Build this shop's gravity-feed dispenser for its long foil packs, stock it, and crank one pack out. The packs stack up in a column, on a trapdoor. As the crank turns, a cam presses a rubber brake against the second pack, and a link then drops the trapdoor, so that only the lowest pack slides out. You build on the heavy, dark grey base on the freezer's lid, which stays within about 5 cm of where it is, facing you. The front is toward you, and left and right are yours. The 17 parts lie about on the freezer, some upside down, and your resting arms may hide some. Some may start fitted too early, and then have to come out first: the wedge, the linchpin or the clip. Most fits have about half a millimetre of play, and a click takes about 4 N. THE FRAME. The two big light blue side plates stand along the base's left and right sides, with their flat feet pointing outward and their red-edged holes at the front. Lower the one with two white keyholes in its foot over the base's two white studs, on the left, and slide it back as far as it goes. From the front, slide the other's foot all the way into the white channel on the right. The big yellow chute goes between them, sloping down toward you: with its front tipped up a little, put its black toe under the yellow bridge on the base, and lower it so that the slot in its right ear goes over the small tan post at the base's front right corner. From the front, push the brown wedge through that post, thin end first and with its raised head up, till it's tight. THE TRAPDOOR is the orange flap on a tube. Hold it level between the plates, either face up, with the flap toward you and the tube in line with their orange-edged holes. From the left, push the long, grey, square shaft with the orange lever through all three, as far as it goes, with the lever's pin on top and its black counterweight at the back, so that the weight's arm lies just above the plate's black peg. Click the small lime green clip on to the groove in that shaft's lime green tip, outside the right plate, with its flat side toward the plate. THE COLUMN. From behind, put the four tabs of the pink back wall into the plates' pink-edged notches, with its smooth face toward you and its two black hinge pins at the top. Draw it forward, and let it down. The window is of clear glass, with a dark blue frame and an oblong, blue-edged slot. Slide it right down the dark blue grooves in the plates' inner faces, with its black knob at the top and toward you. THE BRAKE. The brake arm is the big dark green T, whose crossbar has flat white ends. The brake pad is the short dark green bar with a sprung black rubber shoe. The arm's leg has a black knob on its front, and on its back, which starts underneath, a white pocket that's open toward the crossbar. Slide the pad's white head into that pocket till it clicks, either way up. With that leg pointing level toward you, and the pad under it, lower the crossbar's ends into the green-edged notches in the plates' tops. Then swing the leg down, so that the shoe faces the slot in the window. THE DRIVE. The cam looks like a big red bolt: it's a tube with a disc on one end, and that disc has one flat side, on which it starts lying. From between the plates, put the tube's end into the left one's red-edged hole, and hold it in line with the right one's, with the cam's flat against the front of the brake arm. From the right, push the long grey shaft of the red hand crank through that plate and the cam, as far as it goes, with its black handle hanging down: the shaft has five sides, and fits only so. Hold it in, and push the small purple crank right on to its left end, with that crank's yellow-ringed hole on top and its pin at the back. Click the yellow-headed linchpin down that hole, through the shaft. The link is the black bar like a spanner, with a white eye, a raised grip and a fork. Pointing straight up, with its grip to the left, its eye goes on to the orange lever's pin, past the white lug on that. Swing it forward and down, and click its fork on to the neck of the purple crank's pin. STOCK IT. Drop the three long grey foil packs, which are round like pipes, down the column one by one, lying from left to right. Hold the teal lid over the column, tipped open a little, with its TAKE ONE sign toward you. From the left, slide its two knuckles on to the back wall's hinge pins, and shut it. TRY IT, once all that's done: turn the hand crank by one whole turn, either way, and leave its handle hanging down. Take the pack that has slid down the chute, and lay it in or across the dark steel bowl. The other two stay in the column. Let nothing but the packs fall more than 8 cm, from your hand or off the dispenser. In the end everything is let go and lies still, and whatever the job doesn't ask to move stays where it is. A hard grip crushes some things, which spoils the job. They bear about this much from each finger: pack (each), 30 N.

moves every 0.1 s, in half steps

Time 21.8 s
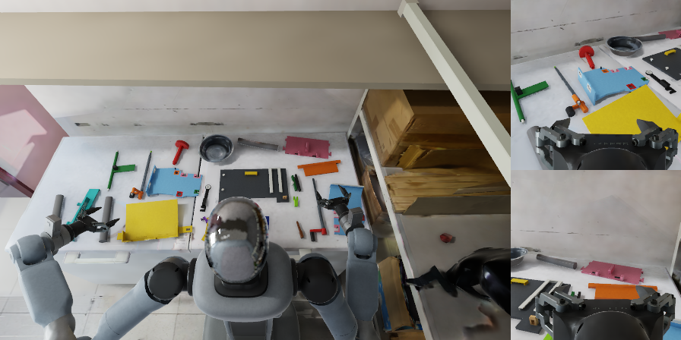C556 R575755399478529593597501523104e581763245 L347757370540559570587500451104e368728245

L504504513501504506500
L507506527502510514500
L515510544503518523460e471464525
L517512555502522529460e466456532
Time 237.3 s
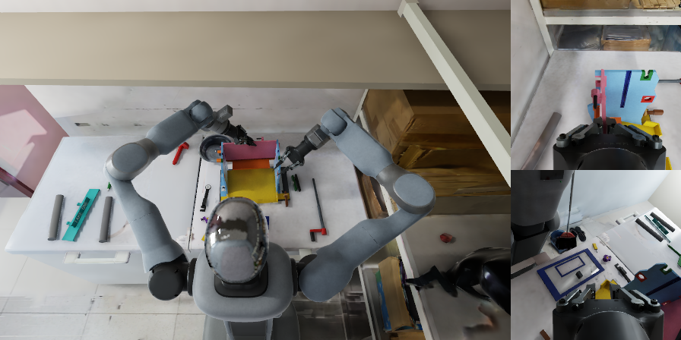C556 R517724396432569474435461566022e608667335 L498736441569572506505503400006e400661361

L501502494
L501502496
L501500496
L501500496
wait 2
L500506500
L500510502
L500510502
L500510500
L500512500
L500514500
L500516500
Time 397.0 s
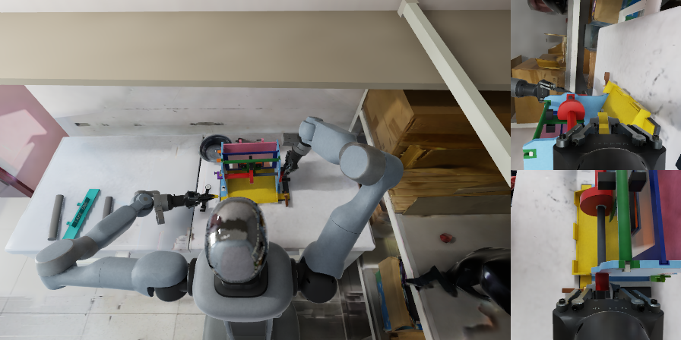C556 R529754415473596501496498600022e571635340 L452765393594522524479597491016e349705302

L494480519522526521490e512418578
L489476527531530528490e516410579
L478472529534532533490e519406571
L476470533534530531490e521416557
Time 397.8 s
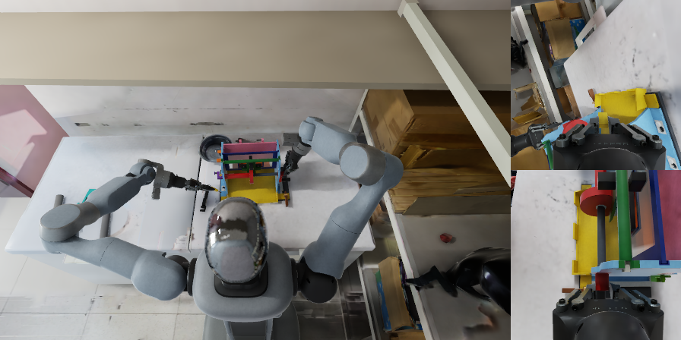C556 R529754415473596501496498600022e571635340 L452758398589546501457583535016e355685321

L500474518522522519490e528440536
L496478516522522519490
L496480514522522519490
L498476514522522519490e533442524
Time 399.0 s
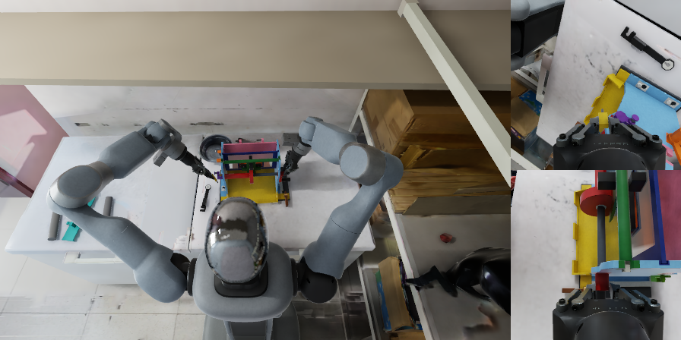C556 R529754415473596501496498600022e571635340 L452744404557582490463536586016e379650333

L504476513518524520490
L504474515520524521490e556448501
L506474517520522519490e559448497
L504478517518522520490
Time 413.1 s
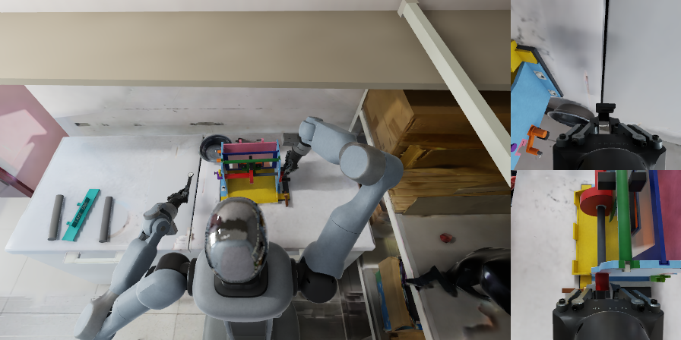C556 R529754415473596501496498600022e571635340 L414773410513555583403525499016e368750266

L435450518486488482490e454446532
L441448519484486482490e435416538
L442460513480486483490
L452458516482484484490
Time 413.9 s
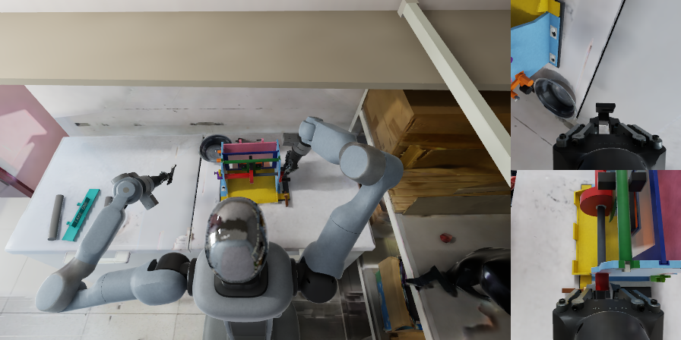C556 R529754415473596501496498600022e571635340 L399754416515573566417546468016e351718285

L478458529478478485490
L488460531478478485490
L492468531476478485490
L498472532475478487490
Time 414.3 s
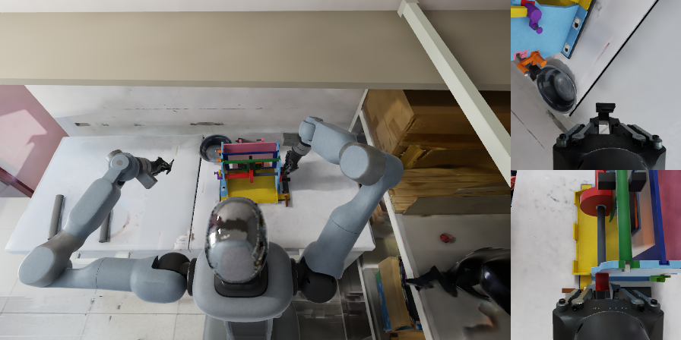C556 R529754415473596501496498600022e571635340 L399746421516582555429548448016e349695298

L502476531475476487490
L510480530475478487490e524422566
L514480532476478485490e528436568
L520482533476476485490
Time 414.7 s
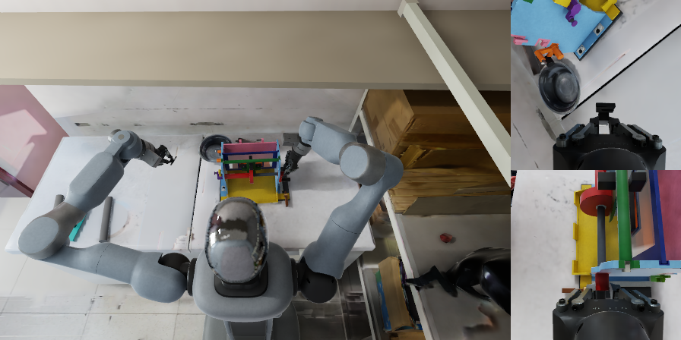C556 R529754415473596501496498600022e571635340 L404741427519589541444544430016e355678312

L520484533476476485490
L528484532476478485490
L528488534478476485490
L534488535478476485490
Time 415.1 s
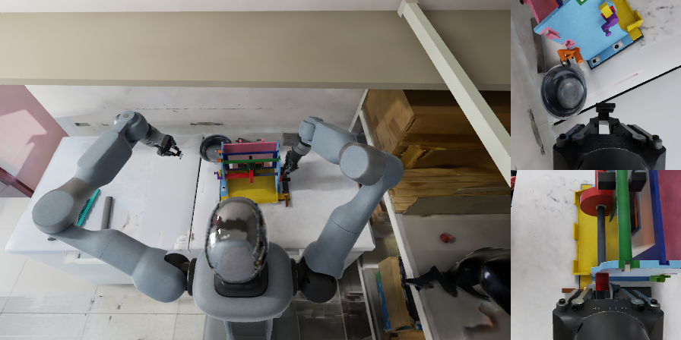C556 R529754415473596501496498600022e571635340 L412738432524593528462536415016e363667326

L536490531476476485490
L538490533478478485490
L540492533478478483490
L542494534476476483490
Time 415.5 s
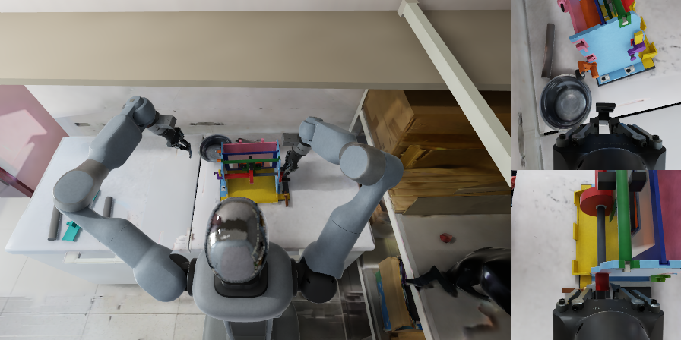C556 R529754415473596501496498600022e571635340 L423736437533593516480523405016e373664339

L544494534476476483490
L546494534478478483490
L542496532480478483490
L526500521487486490490
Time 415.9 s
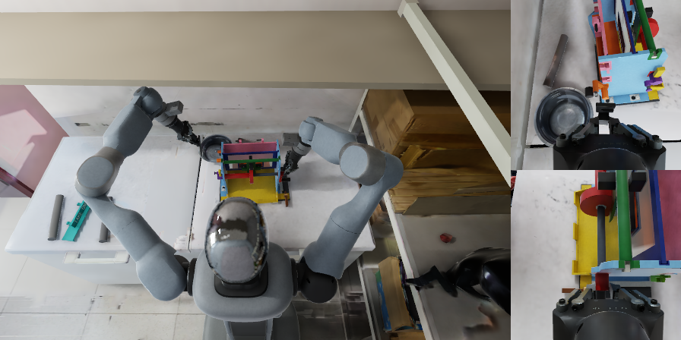C556 R529754415473596501496498600022e571635340 L433734443542591507495509401016e381665350

L518500516491490493490
L526498515489488491490
L526500515489490491490
L519502512491492493490e528498522
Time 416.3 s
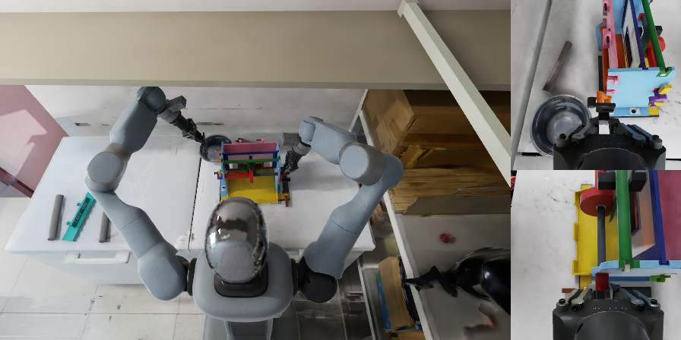C556 R529754415473596501496498600022e571635340 L439734445548588503502502400016e385666354

L511502509493494495490e522494515
L505504507
L505502505
L508504501
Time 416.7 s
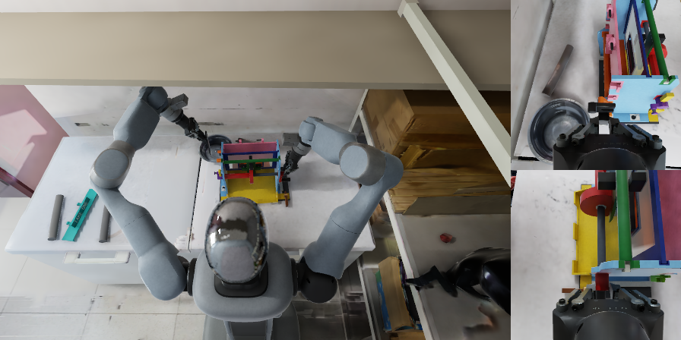C556 R529754415473596501496498600022e571635340 L441733446549587502504500400016e388665356

L510504501
L512504500
L510504499e512488502
L506504501e510488499
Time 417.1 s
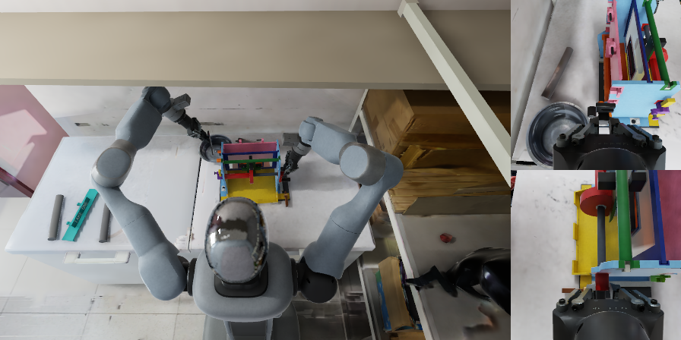C556 R529754415473596501496498600022e571635340 L444734446549587501504499400016e390664356

L498504502
L496502501
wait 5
L504502501
L508504501500498502490
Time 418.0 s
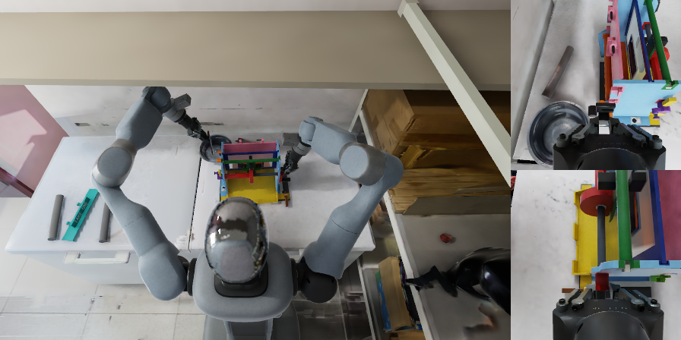C556 R529754415473596501496498600022e571635340 L444734447549587502505500400016e390664356

L512502500
L512502498
L510500499
L512500500
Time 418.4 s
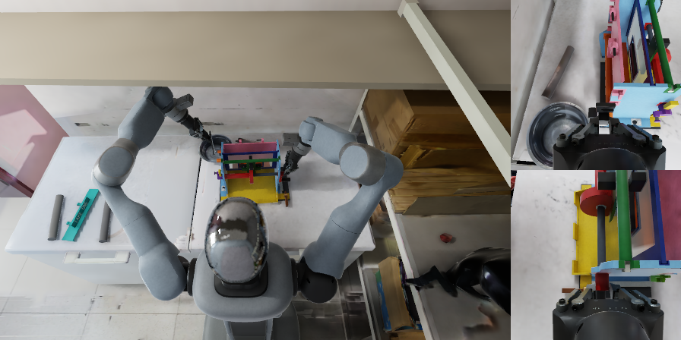C556 R529754415473596501496498600022e571635340 L446734447548588502505500400016e391663357

L512500500
L512502498e514488502
L512502498e514486500
L510500499
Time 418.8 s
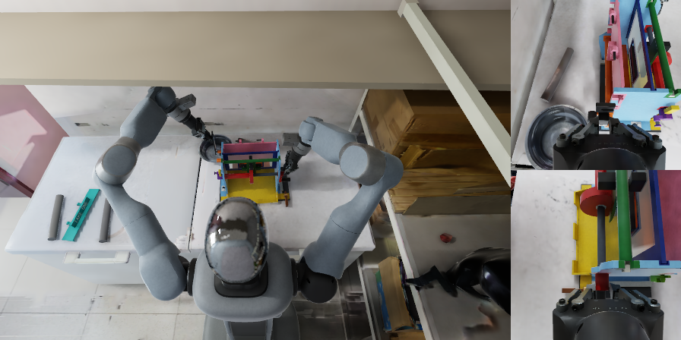C556 R529754415473596501496498600022e571635340 L448734447548588502505499400016e393661357

L506500499
L508500499
L510498499
L510498499
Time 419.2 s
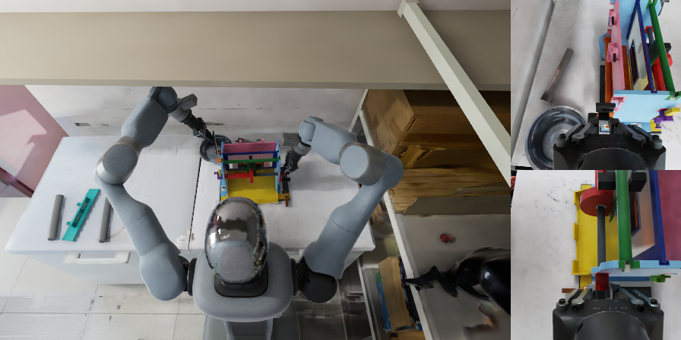C556 R529754415473596501496498600022e571635340 L449734447548588502505499400016e394661357

L506500499
hold
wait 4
L503500494506502499490
L501500490514502500490
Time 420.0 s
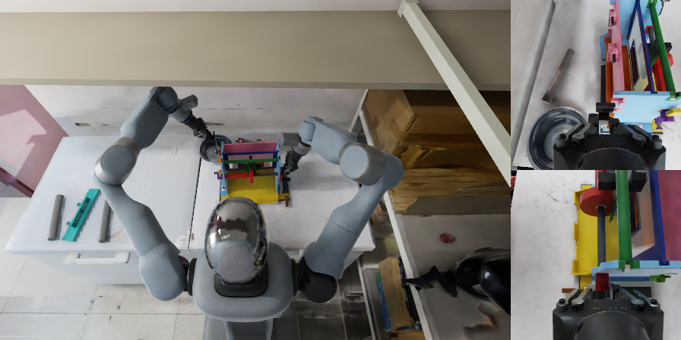C556 R529754415473596501496498600022e571635340 L449735446548588505505503400016e392660356

L502500488512500500490
L503500488512500502490
L502502488514500502490
L502502486516502500490
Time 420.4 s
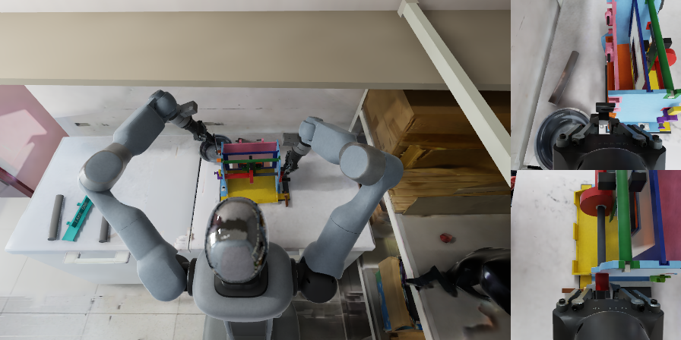C556 R529754415473596501496498600022e571635340 L450735445547587514505513401016e386658349

L502502484516502500490
L502502486512502500490
L502502486512500500490
L502504486514500500490
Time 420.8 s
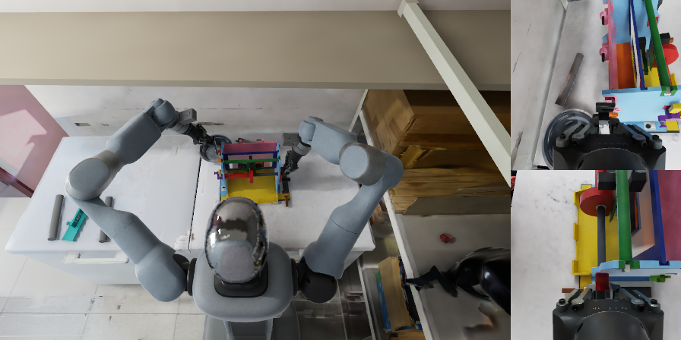C556 R529754415473596501496498600022e571635340 L450735443547586522505522403016e380658343

L502504484516502502490
L502504486516502502490
L502504486514500500490
L502504486514500500490
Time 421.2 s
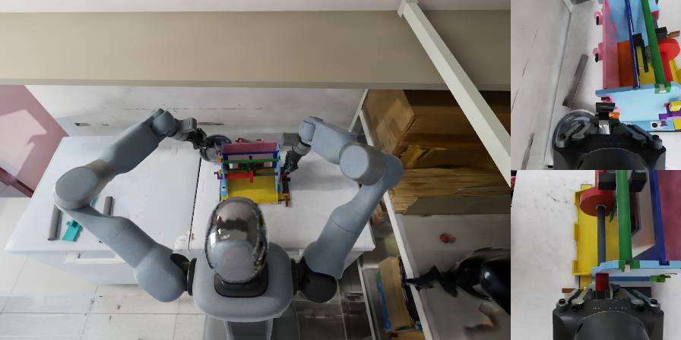C556 R529754415473596501496498600022e571635340 L450736440546582532505534406016e374659336

L502504486514500502490
L502506486514500502490
L500506486516502500490e467526474
L500504488514502500490e469528476
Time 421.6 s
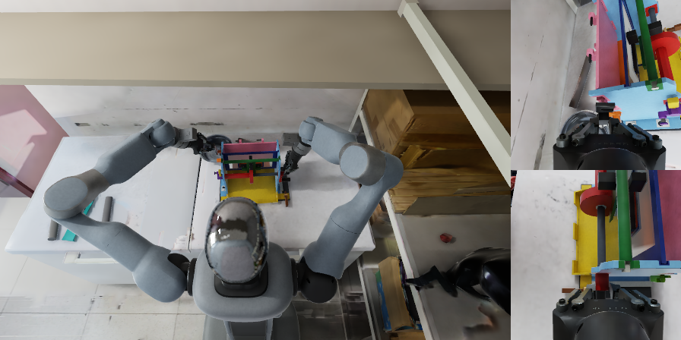C556 R529754415473596501496498600022e571635340 L450737438546579541504545411016e368662331

L502506488512500500490
L502506488514500500490
L502506486516500500490
L502506488516500500490
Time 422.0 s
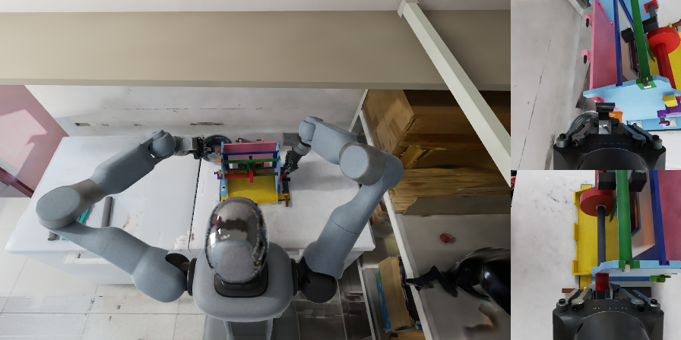C556 R529754415473596501496498600022e571635340 L450738436546574550504554416016e364666326

L500506488514502502490
L499508490514500502490
L499508490514500500490
L500508488514500500490
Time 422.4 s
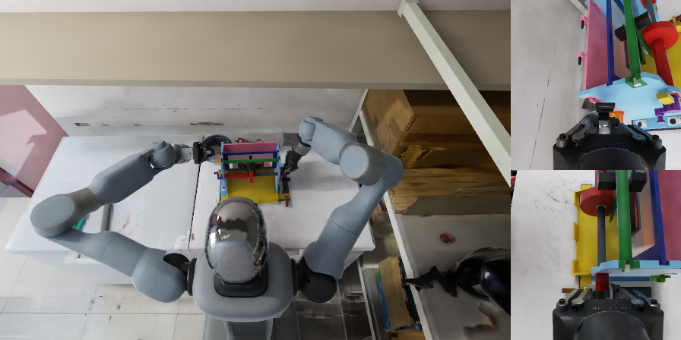C556 R529754415473596501496498600022e571635340 L450739434545568558503563423016e360670322

L499508490516500500490e478536479
L499508490514500500490e480534481
L501508492514500500490
L501510492514500502490
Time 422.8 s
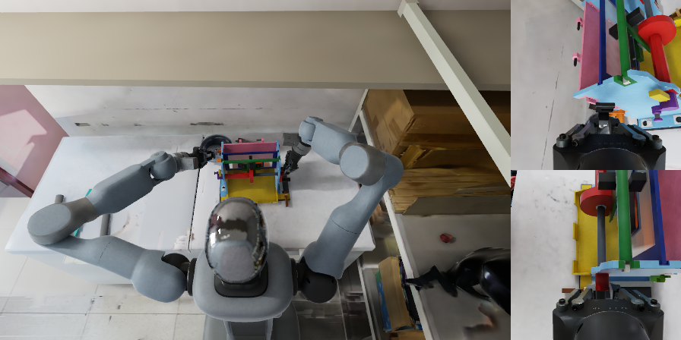C556 R529754415473596501496498600022e571635340 L450741433545562565503571430016e357676318

L499510490514500500490
L499510490516500500490
L499510492514500500490
L499510492514500502490
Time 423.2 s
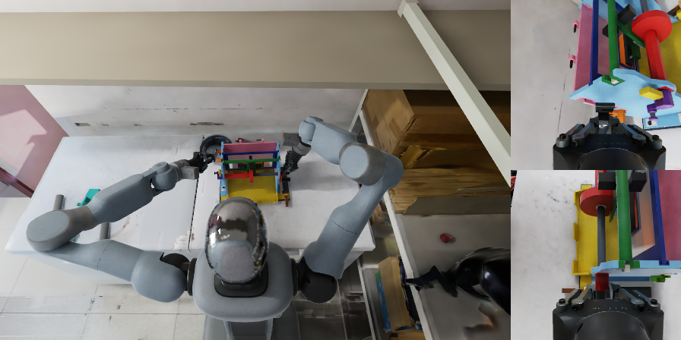C556 R529754415473596501496498600022e571635340 L450742431544554571502579439016e354681315

L499510494514500502490
L499512494514500500490e488534486
L499512494516500500490e488536484
L499510494514500500490
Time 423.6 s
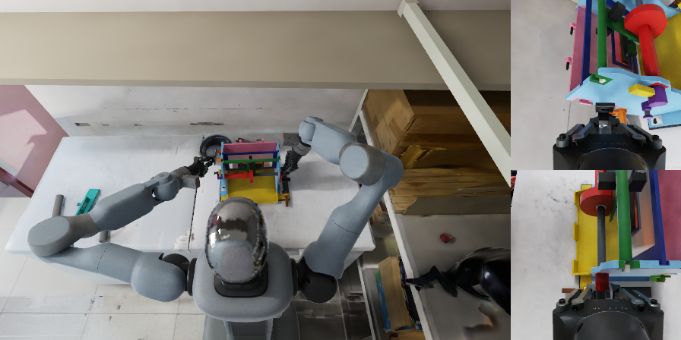C556 R529754415473596501496498600022e571635340 L450744430544546577501585448016e352686312

L499510492514500500490
L499512494514500500490
L499512494514500500490
L499512494516500500490
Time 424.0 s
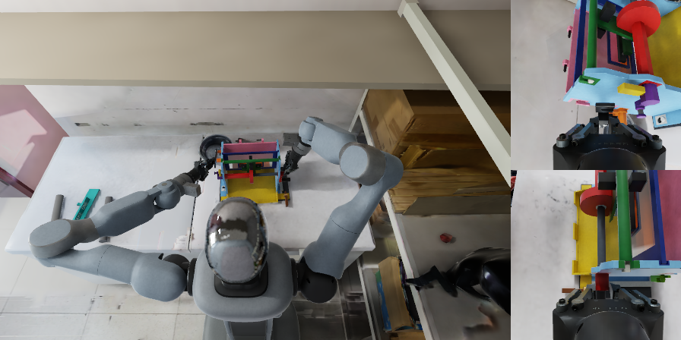C556 R529754415473596501496498600022e571635340 L450746429544537581501591458016e352689311

L499512496514500500490
L499512496512500502490
L499512496514500502490
L499514496516500500490
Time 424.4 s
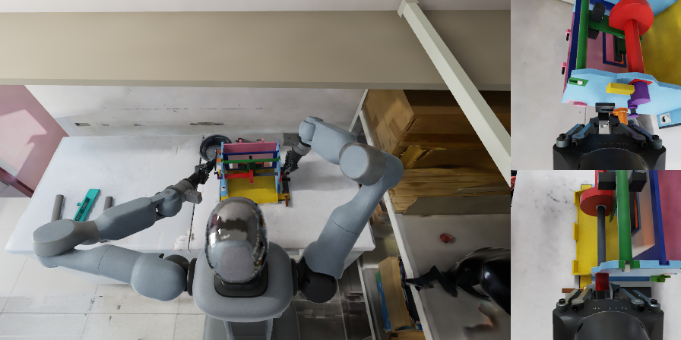C556 R529754415473596501496498600022e571635340 L450748428544529585501595468016e351691312

L496514498516500500490
L498512498514500502490
L498508500506498501490
L498504502
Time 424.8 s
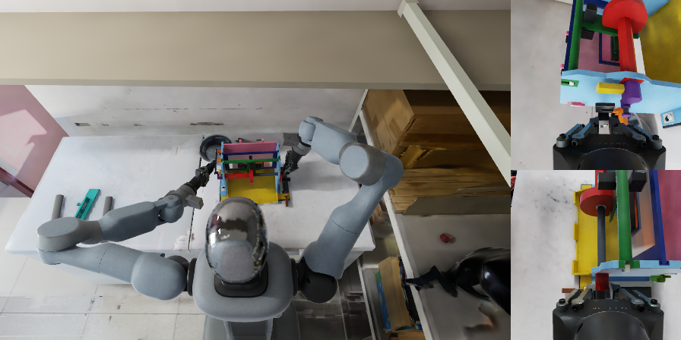C556 R529754415473596501496498600022e571635340 L450749428544522587501597475016e352691314

L498502502e499508496
Le499508496
L496502499
hold
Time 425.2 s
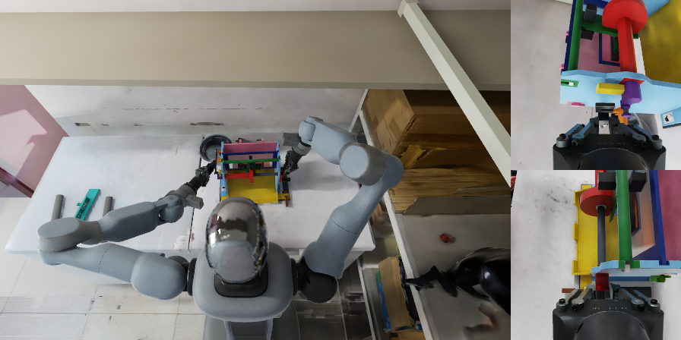C556 R529754415473596501496498600022e571635340 L450749428544522587501597475016e352692314

hold
hold
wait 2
L498504500506502501490
L498506500510504501490
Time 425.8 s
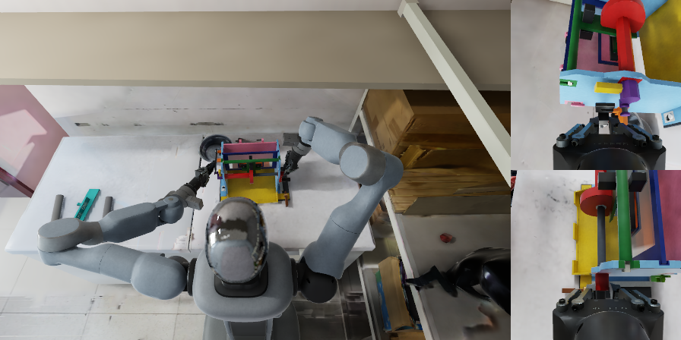C556 R529754415473596501496498600022e571635340 L450750428545520587500597478016e352693314

L498508500510504501490
L498508500510506501490
L500508500510504501490
L500508500510500501490
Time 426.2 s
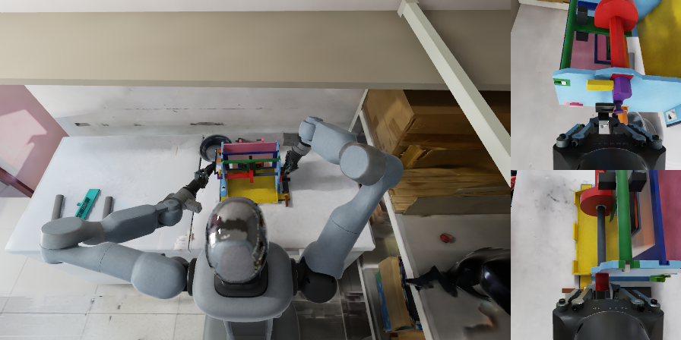C556 R529754415473596501496498600022e571635340 L449751427547514587499599485016e352693315

L502508500510500501490
L502508500508500501490
L500508500508500501490
L500508500510502501490
